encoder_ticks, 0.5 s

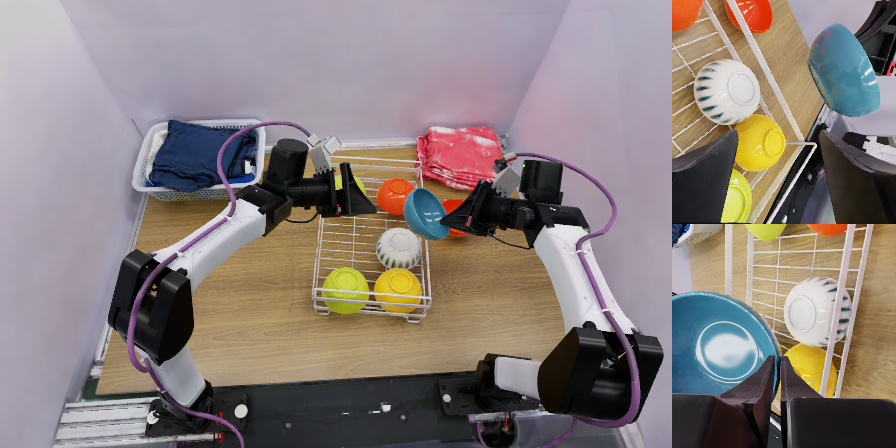R joints -11 72 60 -36 -39 22, 318 -244 222, 63 53 -57, -2 -72 -69, 6. L joints -33 101 81 -7 37 -37, 344 -58 244, 27 -89 -36, -48 -45 75, 69. Camera -134 25 896, 56 -3 -83, -6 -100 0
1922,2866,2736,1639,1600,2294,6,1672,3203,2974,1972,2472,1627,69

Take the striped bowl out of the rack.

1851,2896,2750,1540,1686,2061,0,1580,3308,3129,1798,2317,1804,68
